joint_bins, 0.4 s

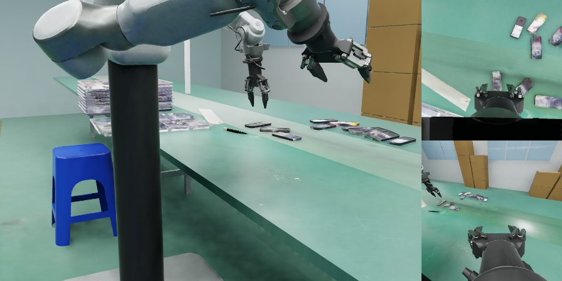R joints 83 -73 -85 116 5 -28 -78, 297 -463 240, 77 29 -57, 37 -93 2, 89. L joints 148 53 -76 -71 -152 31 -34, 567 302 83, 17 4 -98, 21 -98 0, 70. Camera -288 -1091 300, 41 89 -22, 91 -42 0

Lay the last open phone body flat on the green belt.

done
